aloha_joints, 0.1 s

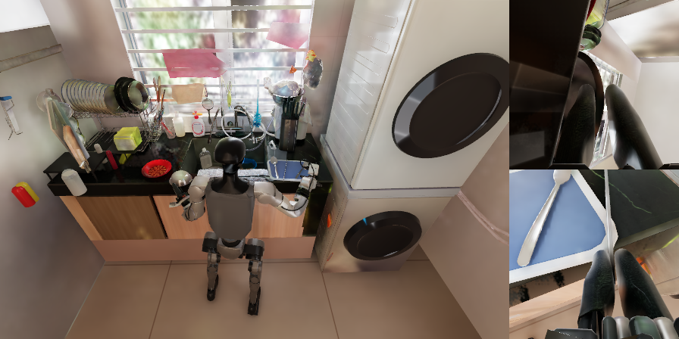R joints -13 -45 -32 -2 25 64 16, 327 -383 30, 81 -19 -55, -23 -97 0, 4. L joints -8 9 50 54 -103 41 -74, 220 382 11, 54 63 55, -76 9 64, 9. Camera -713 -182 886, 79 9 -61, 12 -99 0
[-0.132, 0.151, 0.880, 0.942, -1.792, 0.714, -1.285, 0.12, -0.229, -0.777, -0.562, -0.027, 0.438, 1.118, 0.283, 0.05]

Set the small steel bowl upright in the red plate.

[-0.127, 0.143, 0.892, 0.928, -1.779, 0.716, -1.265, 0.00, -0.258, -0.908, -0.548, 0.263, 0.403, 0.939, 0.429, 0.00]
